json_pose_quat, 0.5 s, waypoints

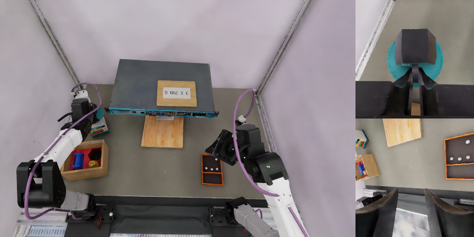R 185 -195 279, 61 36 -71, -15 -83 -54, 46. L 412 366 171, 79 31 -53, 36 -93 -1, 9. Camera -140 -46 964, 57 -1 -82, 2 -100 3
{"right": {"position": [0.185, -0.195, 0.279], "rotation": [0.247, -0.910, 0.160, -0.291], "gripper": 0.046}, "left": {"position": [0.412, 0.366, 0.171], "rotation": [0.092, -0.859, -0.159, -0.478], "gripper": 0.009}}

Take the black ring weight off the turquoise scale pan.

{"right": {"position": [0.186, -0.195, 0.279]}, "left": {"position": [0.412, 0.367, 0.171], "rotation": [0.093, -0.858, -0.159, -0.480], "gripper": 0.032}}
